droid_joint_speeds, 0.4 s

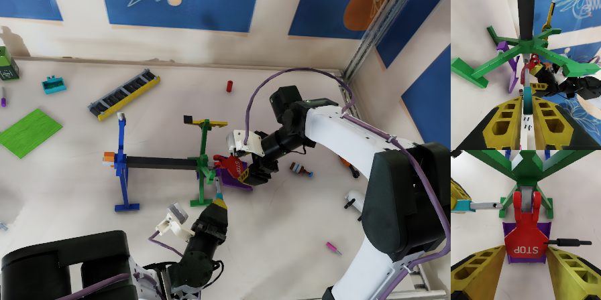R joints 11 108 76 -51 -35 -79, 345 -143 71, -1 58 -81, 100 4 1, 59. L joints -75 123 41 76 -51 -85, 243 -81 82, 91 -40 -7, 0 -17 99, 12. Camera -1 -2 699, 53 -14 -84, -8 -99 12

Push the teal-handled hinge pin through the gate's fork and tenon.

[0.00, 0.02, -0.02, 0.05, 0.00, 0.00, 0.49, 0.00, 0.00, 0.00, 0.00, 0.00, 0.00, 1.00]
